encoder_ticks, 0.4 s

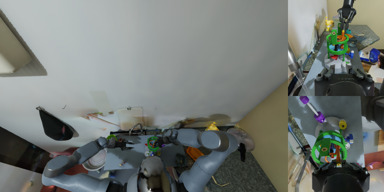R joints -85 -70 40 128 -74 -1 21, 351 -70 251, 14 48 -87, -96 28 0, 13. L joints 108 24 -45 -110 -69 -19 42, 360 127 222, 5 -87 -50, -100 -5 0, 33. Camera -41 38 1313, 70 -3 -72, -5 -100 -1
1076,1257,2505,3504,1202,2037,2290,13,3276,2318,1532,802,1267,1835,2531,33

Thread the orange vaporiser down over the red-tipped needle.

1063,1255,2504,3503,1198,2031,2279,0,3276,2318,1532,802,1267,1835,2531,34
